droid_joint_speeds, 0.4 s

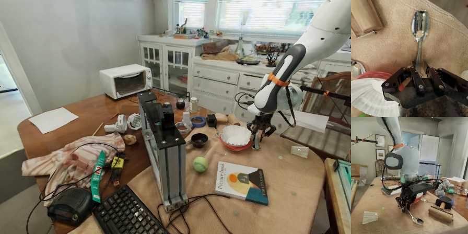R joints -27 31 -7 -135 11 165 -147, 395 -285 19, -1 2 -100, -98 -21 1, 29. Camera 381 537 573, 46 -73 -51, -85 -53 -1

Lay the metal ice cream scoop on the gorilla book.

[-0.07, 0.00, 0.05, 0.01, -0.08, -0.01, 0.06, 1.00]
